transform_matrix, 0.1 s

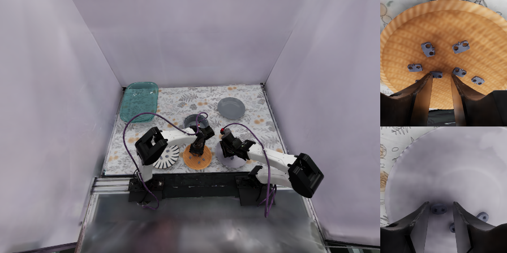R 178 -172 26, 47 15 -87, 30 -95 0, 32. L 172 13 23, 14 -4 -99, -29 -96 0, 26. Camera -179 38 941, 51 1 -86, -2 -100 -2
right matrix: 0.831 0.297 0.471 0.178 0.259 -0.955 0.145 -0.172 0.493 0.001 -0.870 0.026; gripper: 0.032
left matrix: 0.948 -0.287 0.140 0.172 -0.285 -0.958 -0.038 0.013 0.145 -0.003 -0.989 0.023; gripper: 0.026

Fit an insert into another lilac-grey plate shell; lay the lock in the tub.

right matrix: 0.830 0.308 0.465 0.175 0.271 -0.951 0.146 -0.172 0.488 0.005 -0.873 0.025; gripper: 0.033
left matrix: 0.951 -0.277 0.136 0.176 -0.274 -0.961 -0.036 0.014 0.141 -0.003 -0.990 0.022
